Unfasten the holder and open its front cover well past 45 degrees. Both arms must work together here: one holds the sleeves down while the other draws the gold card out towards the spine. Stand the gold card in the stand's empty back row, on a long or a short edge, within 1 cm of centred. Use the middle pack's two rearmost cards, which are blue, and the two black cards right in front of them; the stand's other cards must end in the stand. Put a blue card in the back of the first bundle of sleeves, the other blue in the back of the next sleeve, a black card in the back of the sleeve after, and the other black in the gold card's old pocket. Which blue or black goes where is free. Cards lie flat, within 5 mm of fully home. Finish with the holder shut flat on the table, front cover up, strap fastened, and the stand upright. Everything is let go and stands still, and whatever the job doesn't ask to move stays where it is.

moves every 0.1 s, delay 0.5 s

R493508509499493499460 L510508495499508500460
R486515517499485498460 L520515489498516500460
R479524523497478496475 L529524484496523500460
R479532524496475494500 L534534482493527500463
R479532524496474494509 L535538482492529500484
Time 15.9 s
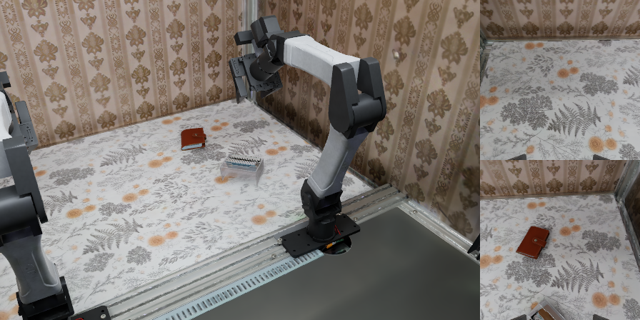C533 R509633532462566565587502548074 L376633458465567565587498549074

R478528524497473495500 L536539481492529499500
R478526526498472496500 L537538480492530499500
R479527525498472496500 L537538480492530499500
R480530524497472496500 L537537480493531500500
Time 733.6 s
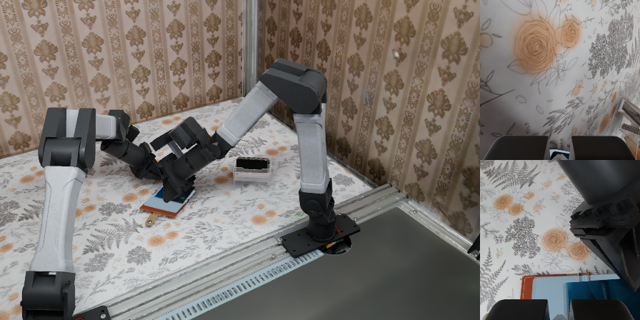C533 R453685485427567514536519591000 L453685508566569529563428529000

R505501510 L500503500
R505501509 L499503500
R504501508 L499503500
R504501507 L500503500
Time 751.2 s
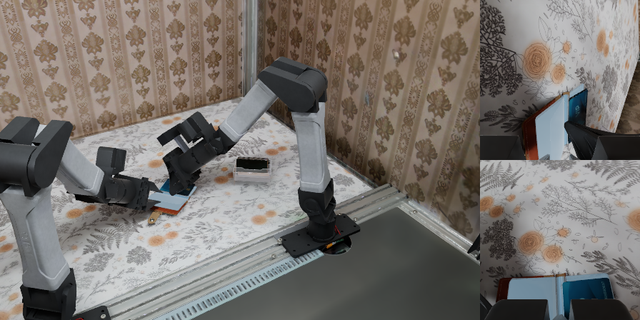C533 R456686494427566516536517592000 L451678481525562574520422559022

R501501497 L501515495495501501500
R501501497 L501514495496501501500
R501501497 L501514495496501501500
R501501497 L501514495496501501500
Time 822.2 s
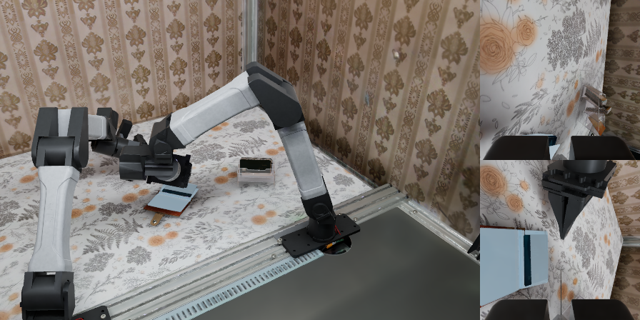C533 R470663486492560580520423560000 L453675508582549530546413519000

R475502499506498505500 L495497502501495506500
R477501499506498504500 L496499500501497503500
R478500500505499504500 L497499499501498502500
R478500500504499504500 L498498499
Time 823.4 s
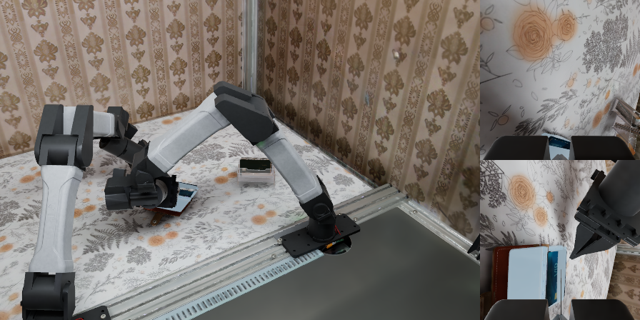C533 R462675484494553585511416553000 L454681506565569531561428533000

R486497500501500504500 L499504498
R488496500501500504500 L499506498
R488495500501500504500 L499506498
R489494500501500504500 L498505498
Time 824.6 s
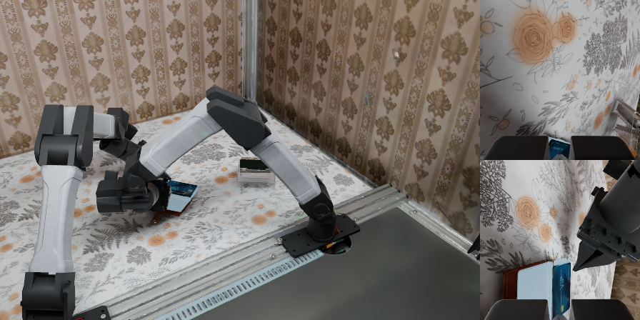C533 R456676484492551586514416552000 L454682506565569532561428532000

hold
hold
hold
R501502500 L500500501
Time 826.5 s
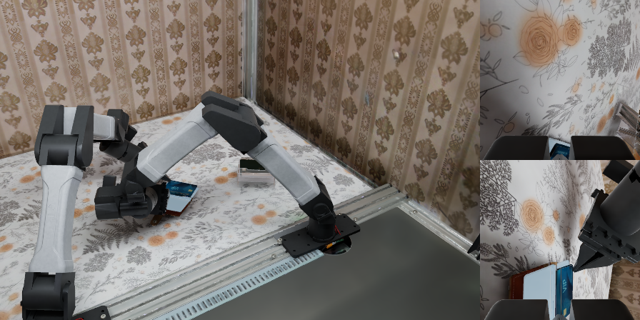C533 R455678484492548587514414549000 L453684507564570533562428532000

L500506500
L500505500
L500505500
L500505500
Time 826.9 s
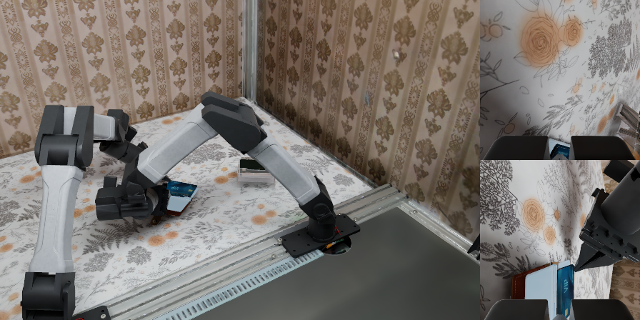C533 R456679484492548587514414549000 L453684507564570533562428533000

L500505500
L500505499
L500505499
L500504499
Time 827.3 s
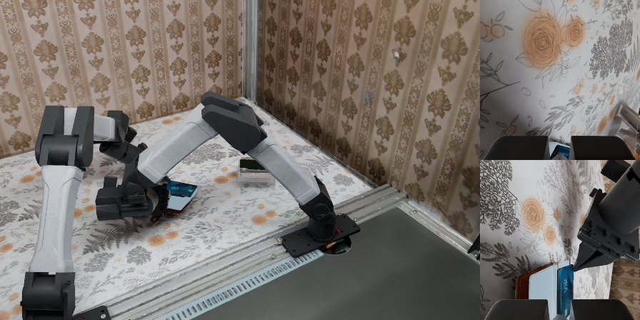C533 R456679484492548587514414548000 L453684507564569533561428533000

L500504498
L500504498
L500504498
L500504498
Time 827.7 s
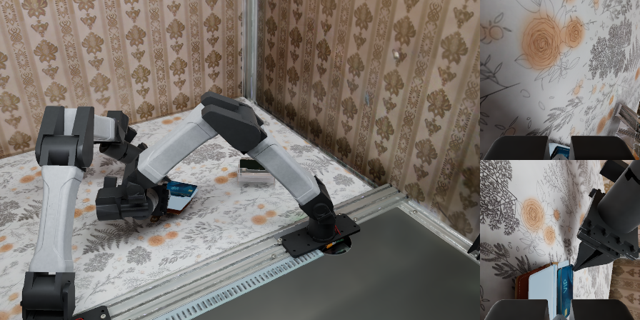C533 R456679484492548588514414548000 L453684507565569533560427533000

L500504498
L500504498
L500504499
L500504499
L500504498
R499500499 L500503499
R499501499 L500503499
R499502499 L500504499
R500503499 L500504499
R499504499 L500503499
R500505499 L500503499
R500506499 L500504499
R500507499 L500504499
R500507499 L500503499
R500507499 L500503499
R501506499 L500503499
R501506499 L500503499
R501506499 L500503499
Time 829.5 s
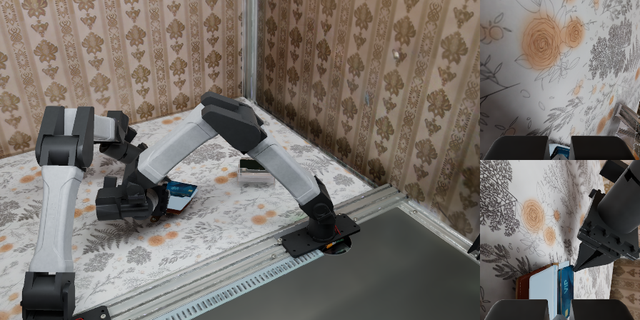C533 R456679484492548588515414548000 L453684507565569533560427533000

R501506499 L500503499
R501506499 L500504499
R501506499 L500504499
R501506499 L500503499
R501506499 L500503499
R501505499 L500503499
R501503500 L500503499
L500503499
L500503499
L500503499
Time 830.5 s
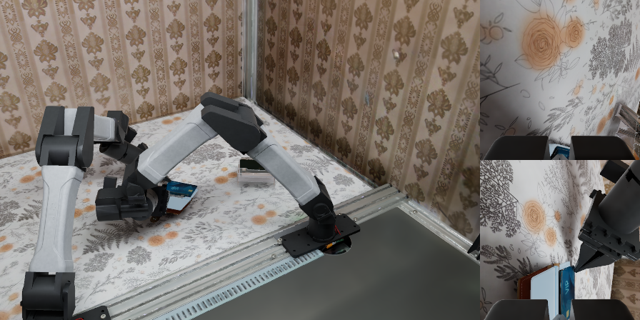C533 R455680484491548587515414548000 L453684507565569533560427533000

R501501501 L500503499
R501501502501500499500 L500503499
R501501502 L500504499
R501501503 L500503499
R501501503 L500503499
R501501503 L500503498
R501500503502499498500 L500503499
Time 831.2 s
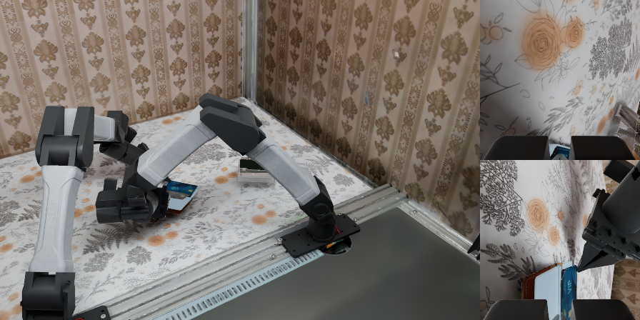C533 R456681484492548588514414548000 L453684507565569533560427533000

R501500504502499498500 L500504498
R501500504 L500503499
R501500505 L500503499
R502499505502500498500 L500503499
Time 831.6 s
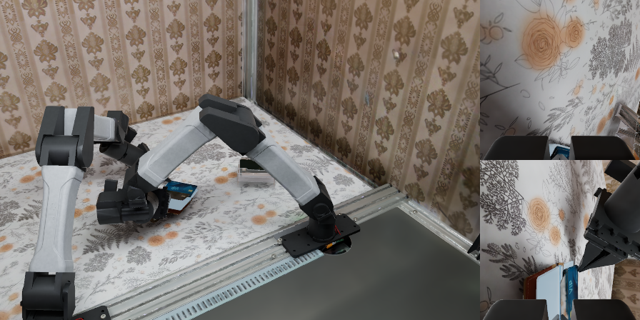C533 R456681484491547588514414548001 L453684507565569533560427533000

R502499506502500498500 L500504499
R502499506 L500503499
R501499505 L500503499
R501498505 L500503499
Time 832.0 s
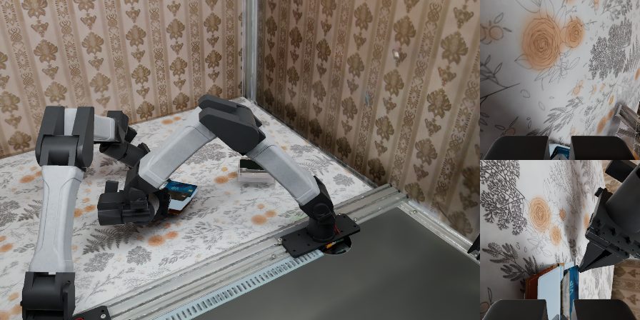C533 R456682484491546588514413547001 L453684507565569533560427533000

R501498505 L500503499
R501498505 L500503499
R501498505 L500503499
R501499504 L500504499
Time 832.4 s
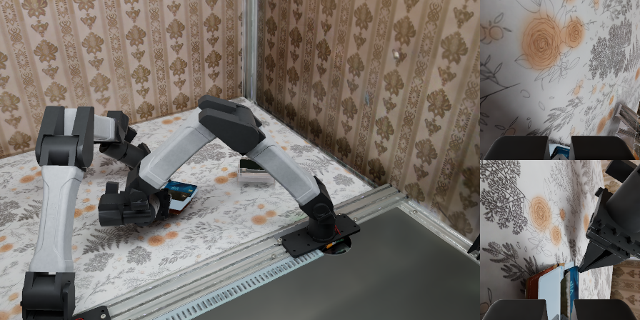C533 R456682485491546589514413547001 L453684507565569533560427533000

R500499503 L500503498
L500503498
L500503499
L500504498
L500503499
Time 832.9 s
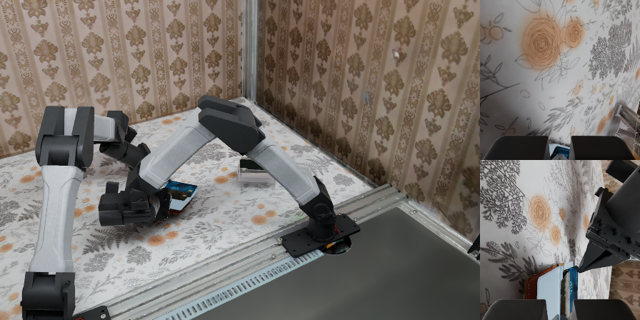C533 R456682485491545589513412546001 L453684507565569533560427533000

L500504498
L500503499
L500504498
R500500501 L500504498
R500500502 L500503498
R501500503 L500504498
R502500503501500499500 L500503498
R503500503 L500503498
R503500504 L500504499
R503501504 L500503498
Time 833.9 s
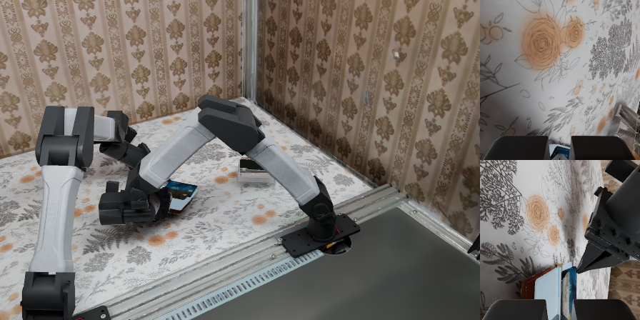C533 R456682486492545589513412546001 L453684507565569533560427533000

R503500504 L500503498
R502500502 L500504498
R502499501 L500503499
L500503499
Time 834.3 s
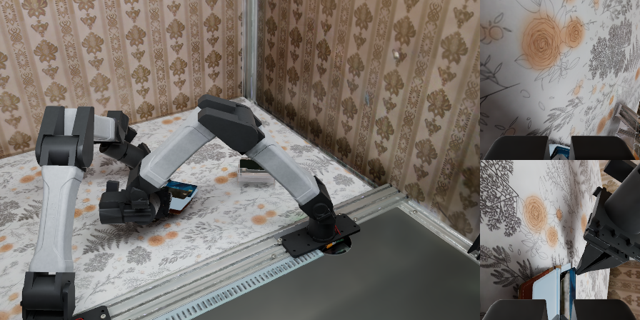C533 R456682487492544589513412545001 L453684507565569533560427533000

L500503499
L500503499
L500503499
L500503498
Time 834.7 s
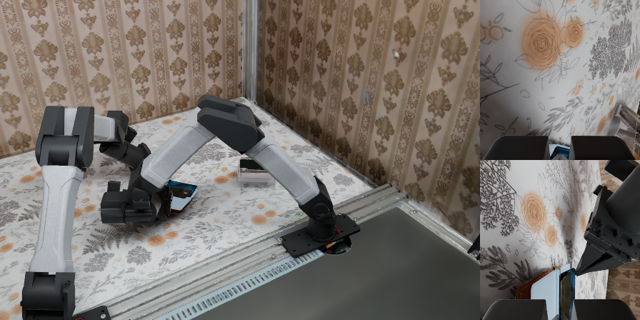C533 R457683488492543590512411544001 L453684507565569533560427533000

L500503499
R499498499 L500503499
R499498499 L500503498
R499498499 L500503498
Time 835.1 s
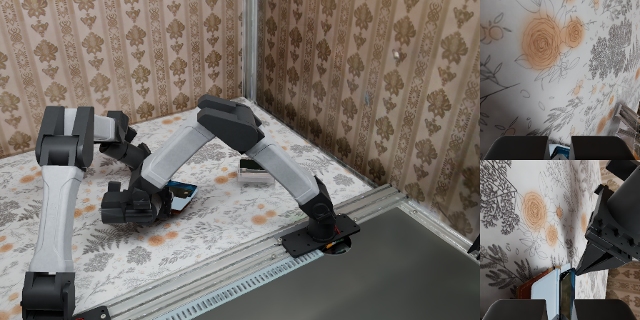C533 R457683488492543590512411544001 L453684507565569533560427533000

R499498499 L500504498
R499498499 L500503498
R499498499 L500504498
R499498499 L500503499
R499498499 L500504498
R499498499 L500503499
R499498499 L500503499
R499498499 L500503498
R499498499501500500514 L500503499
R499498500501500500508 L500504498
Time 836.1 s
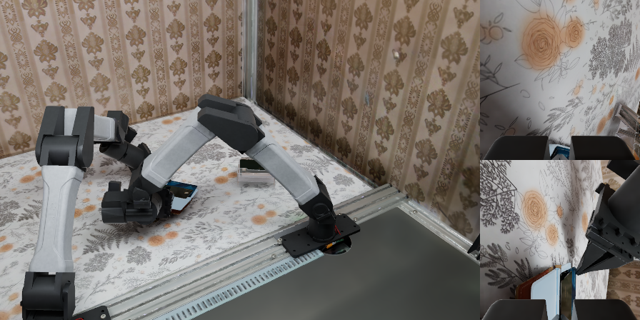C533 R457683488492544589512411545001 L453684507565569533560427533000

R499498500502500500505 L500504499
R499497500 L500504498
R499497500503500500505 L500503499
R499497501 L500503498
R498497501 L500504498
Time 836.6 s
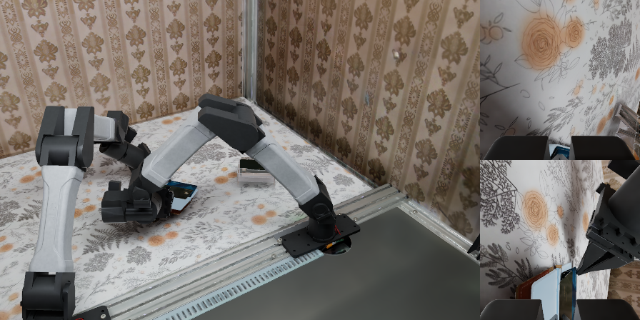C533 R457683488492545589512412546009 L453684507565569533560427533000

R498497501 L500503499
R498498500 L500503498
L500503499
L500503498
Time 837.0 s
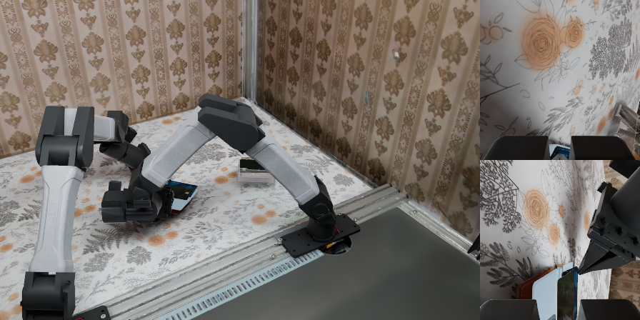C533 R457683488492545589512412546008 L453684507565569533560427533000

L500504498
R499502498 L500503499
R499502496 L500503499
R499502494 L500504499
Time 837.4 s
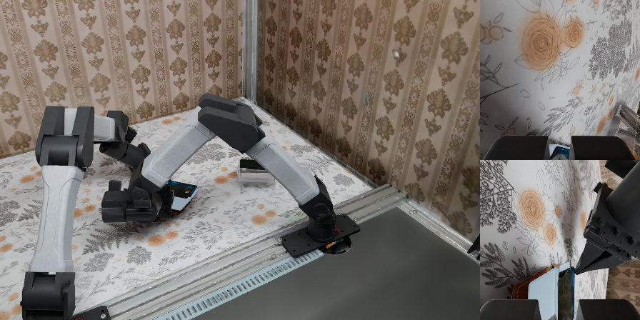C533 R457682489493544590512411544007 L453684507565569533560427533000

R498503492 L500503499
R497504490 L500503498
R497505489 L500503499
R497506490 L500504498
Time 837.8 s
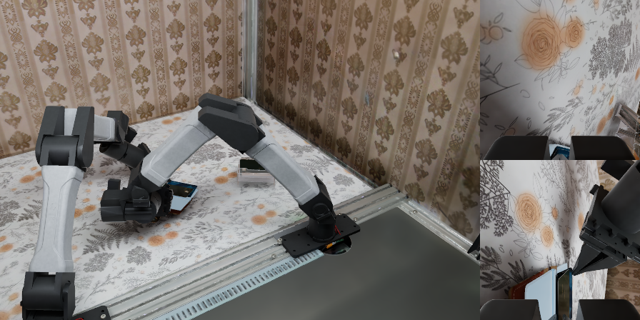C533 R457681489493543590513411544007 L453684507565569533560427533000

R498506490 L500503499
R499506491497495503495 L500504498
R500506493495491507495 L500503498
R507502494493487505500 L500503498
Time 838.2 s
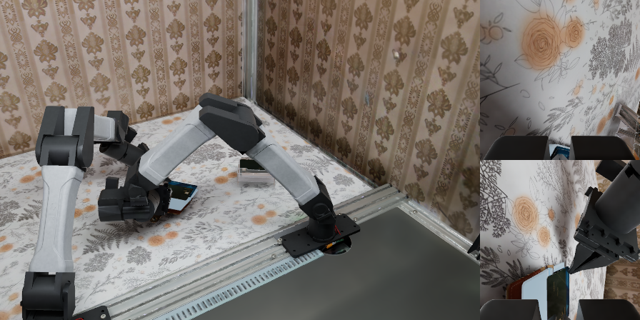C533 R456679487493543590514411544007 L453684507565569533560427533000

R509493495493485503500 L500503498
R507491494492484503500 L500504498
R508495493492483502500 L500503498
R509499493492482501500 L500504498
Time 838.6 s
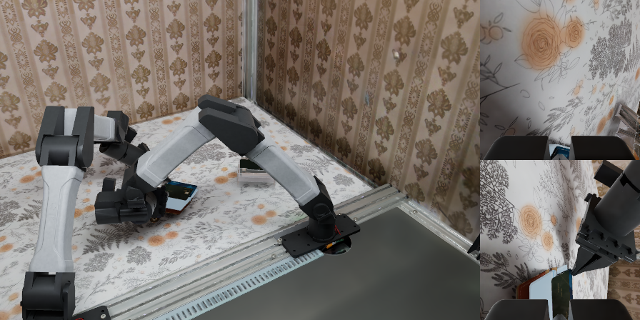C533 R454681485489543590519412545000 L453684507565569533560427533000

R509502493492481501500 L500503499
R507503495488484502500 L500503498
R506504497483487503500 L500503499
R504505497479489506500 L500504498
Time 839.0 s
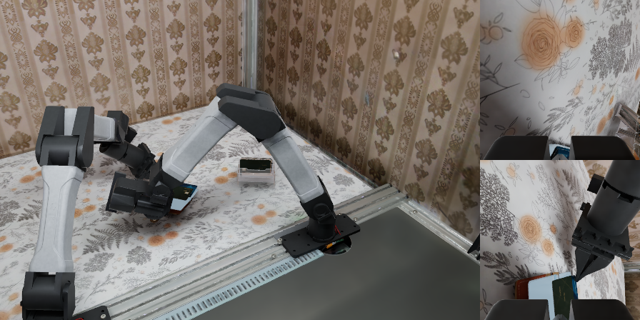C533 R454679484472545585526418552000 L453684507565569533560427533000

R503505500477491509500 L500503499
R503507498477492510500 L500504498
R503508496476492510500 L500503499
R503509494475492511500 L500503499
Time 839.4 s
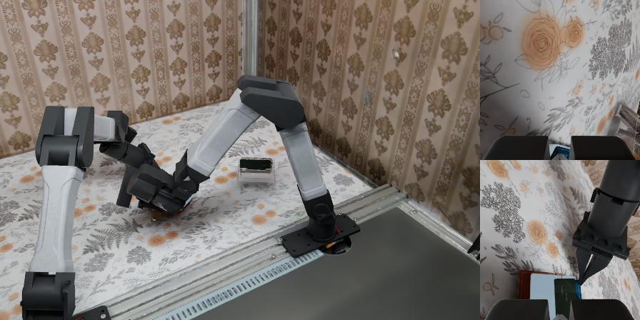C533 R455678482456549576524425562000 L453684507565569533560427533000

R503508493474492512500 L500504498
R501508492474493511500 L500504498
R500509491473494509500 L500503498
R499509490473494508500 L500503498
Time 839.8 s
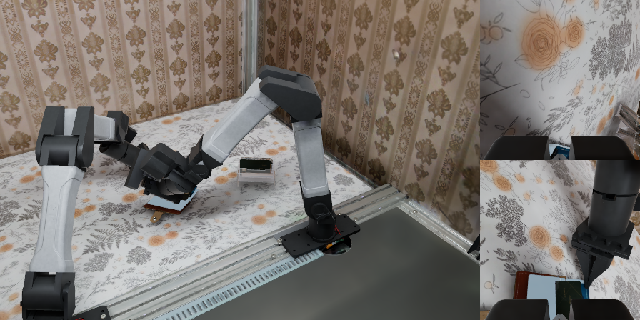C533 R456677484447557562527442577000 L453684507565569533560427533000

R500509490473495508500 L500504498
R500507489472495508500 L500504498
R501506488472495509500 L500504498
R500504488472495509500 L500504498
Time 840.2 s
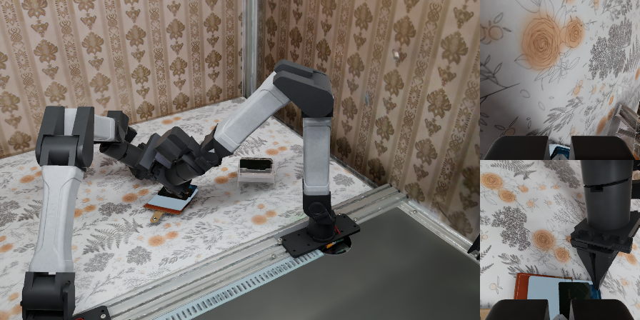C533 R456677485438563547530464588000 L453684507565569533560427533000

R500504487472495509500 L500503498
R500503487480496507500 L500503498
R500503486487496504500 L500503498
R502505487492496502500 L500504498
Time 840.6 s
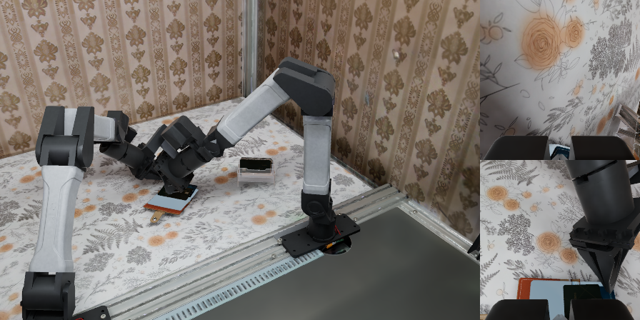C533 R455679486433567531532489594000 L453684507565569533560427533000

R503506491494497500500 L500504498
R504506493496497500500 L500504498
R504506495497498500500 L500503498
R505506497 L500503498
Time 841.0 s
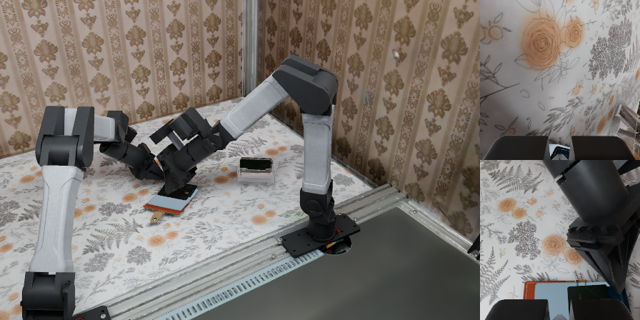C533 R454679486427567516532512594000 L453684507565569533560427533000

R505506498 L500503499
R504504499 L500503498
R502502500 L500503498
L500504498
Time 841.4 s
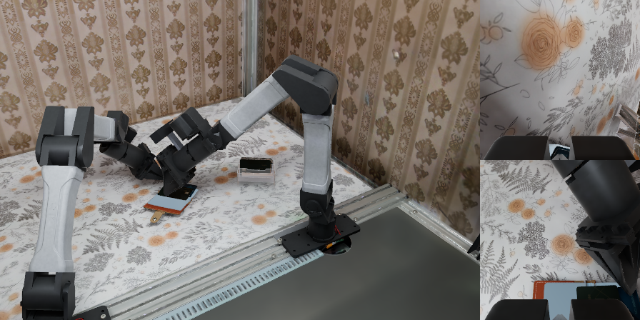C533 R454679484426566512529516594000 L453684507565569533560427533000

L500503499
L500503499
L500504498
L500503498
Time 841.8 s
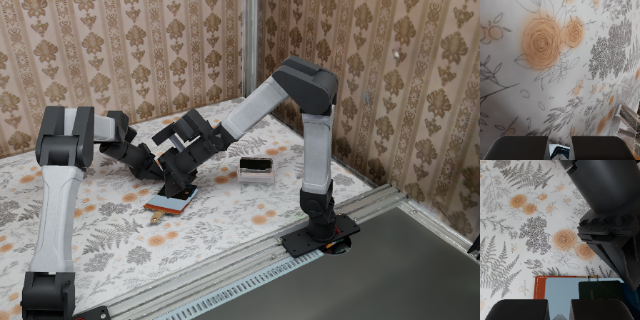C533 R455680483426567510529518594000 L453684507565569533560427533000

R500503502 L500503499
R500506503 L500503499
R501509504 L500503499
R503513504 L500503499
R504514502 L500503498
R504513501499499497500 L500503499
R502511500 L500504499
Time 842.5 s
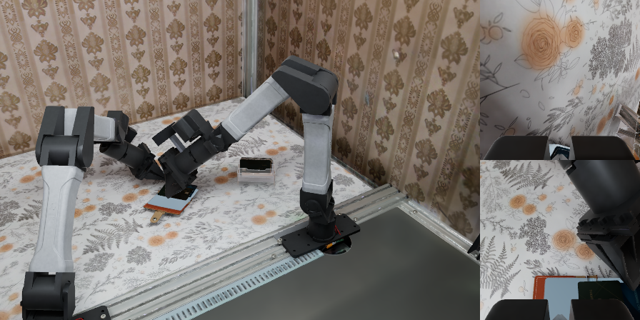C533 R455680484426566510529518594000 L453684507565569533560427533000

R501510500 L500504499
R501510501 L500503498
R502511501 L500503498
R503510502 L500503498
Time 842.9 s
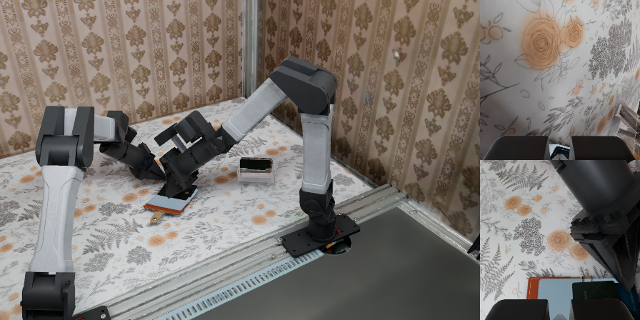C533 R455682485425566511530518594000 L453684507565569533560427533000

R503509503 L500503498
R503507504 L500503498
R503507504 L500503499
R502506504 L500504498
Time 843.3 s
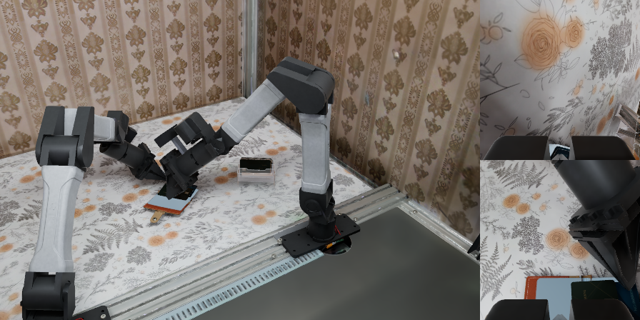C533 R455683485425566511530518594000 L453684507565569533560427533000

R502506504 L500503498
R502506504 L500503498
R502505504 L500503498
R502505504 L500504498
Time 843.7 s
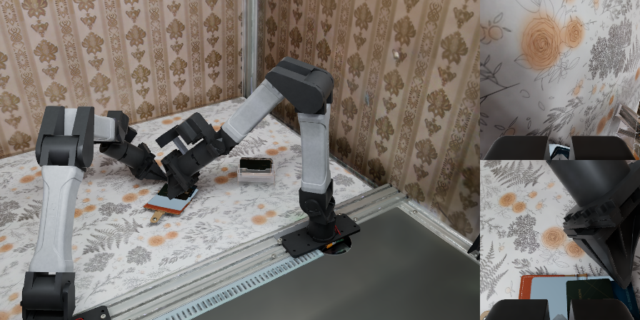C533 R456684487426566511530519593000 L453684507565569533560427533000

R501505505 L500503499
R501505504 L500504498
R501504504 L500504499
R500503504 L500503498
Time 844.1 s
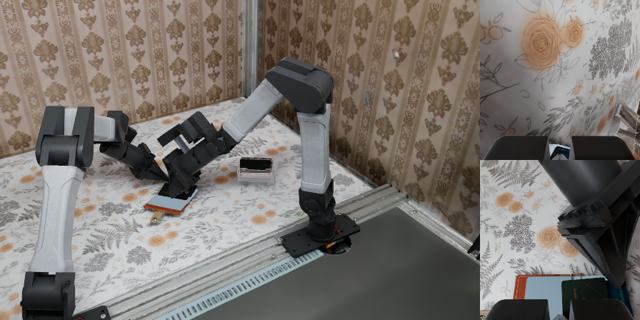C533 R456684488426566511530519593000 L453684507565569533560427533000

R500503504 L500504498
R500503504 L500504498
R500503504 L500503498
R500503504 L500503498
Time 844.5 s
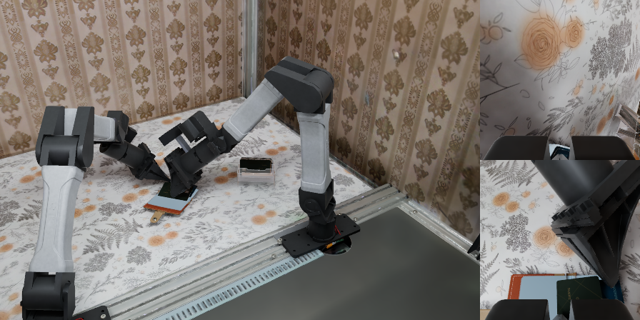C533 R457684490426566511530519593000 L453684507565569533560427533000

R500502504 L500503498
R499503503 L500503499
R499502503 L500504498
R499503503 L500503498
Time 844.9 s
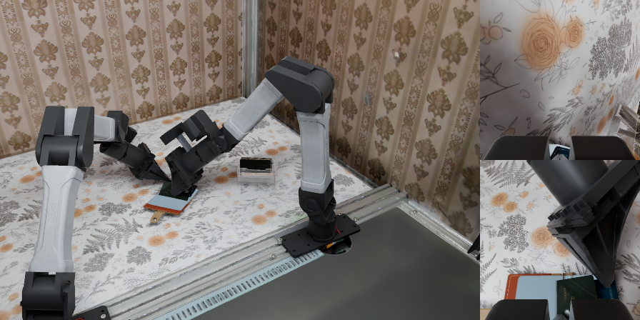C533 R458684491425566511530519594000 L453684507565569533560427533000

R499502503 L500503498
R499502503 L500503498
R499502503 L500504498
R499502503 L500504498
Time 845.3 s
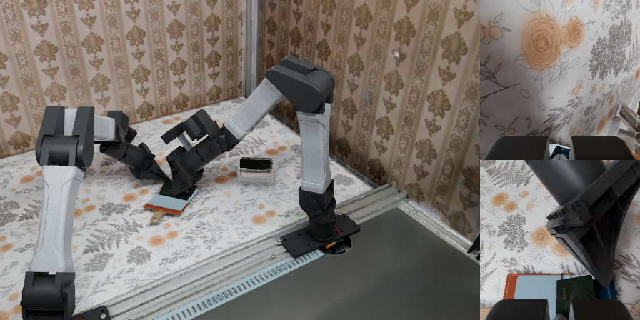C533 R458684491425566510530519594000 L453684507565569533560427533000

R500502503 L500503498
R501502502 L500504498
R501501501 L500504498
L500503498
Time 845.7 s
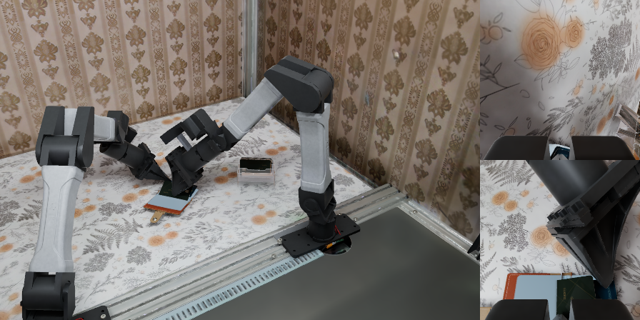C533 R458684491426566509529519594000 L453684507565569533560427533000

R501501501 L500504498
L500503498
L500504498
L500504498
